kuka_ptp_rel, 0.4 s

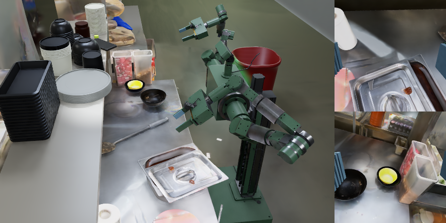R joints 147 27 -53 -123 124 93 28, 180 -476 439, 93 0 -36, 11 -96 27, 86. L joints -123 28 64 -135 -113 75 -52, 336 462 431, 77 0 -63, -1 -100 -1, 86. Camera 500 1560 1243, -9 -82 -56, -99 11 0

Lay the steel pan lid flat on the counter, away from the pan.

R: PTP_REL {A1 -0.30, A2 0.41, A3 0.19, A4 0.23, A5 0.16, A6 -0.24, A7 -0.01}
L: PTP_REL {A1 2.83, A2 3.18, A3 1.61, A4 -2.88, A5 -2.95, A6 -0.06, A7 -5.74}
L: GRIP(71.4)
